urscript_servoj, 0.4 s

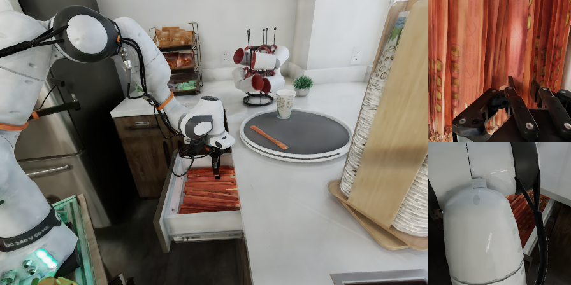R joints 5 38 -4 -114 2 153 38, 599 6 -122, 0 -2 -100, 62 78 -2, 28. Camera 194 -595 456, 48 72 -50, 80 -59 -8
servoj([0.0895, 0.6675, -0.0741, -1.9851, 0.0428, 2.6629, 0.6573])
rq_move(174)

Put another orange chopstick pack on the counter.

servoj([0.0873, 0.5949, -0.0710, -2.0036, 0.0471, 2.5970, 0.6530])
rq_move(255)
